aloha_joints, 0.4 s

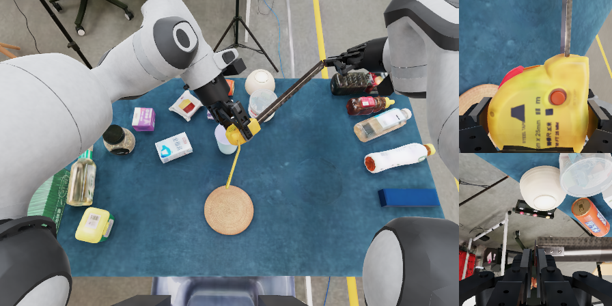R joints 3 19 -21 -106 64 129 35, 702 -333 282, 50 50 -71, -70 71 1, 4. L joints -15 25 -4 -95 -38 95 -6, 502 -80 249, -50 -50 -71, -50 -50 71, 67. Camera 215 -55 825, 38 0 -93, 0 -100 0
[-0.263, 0.444, -0.066, -1.660, -0.662, 1.664, -0.107, 0.79, 0.056, 0.324, -0.360, -1.846, 1.109, 2.255, 0.613, 0.05]

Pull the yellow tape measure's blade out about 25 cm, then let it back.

[-0.264, 0.445, -0.064, -1.660, -0.662, 1.663, -0.111, 0.32, 0.106, 0.166, -0.318, -2.055, 1.113, 2.372, 0.601, 0.00]
